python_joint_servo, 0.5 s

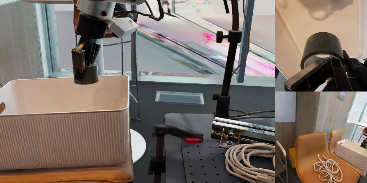R joints -32 24 8 -124 17 161 -33, 574 -242 207, 27 5 -96, 13 99 9, 12. Camera 328 545 506, 11 -91 -39, -99 -12 0
arm.servo_j([-0.562, 0.425, 0.143, -2.159, 0.288, 2.809, -0.572])
arm.gripper.move(0.012)

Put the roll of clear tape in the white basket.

arm.servo_j([-0.584, 0.640, 0.214, -1.931, 0.282, 2.825, -0.754])
arm.gripper.move(0.000)
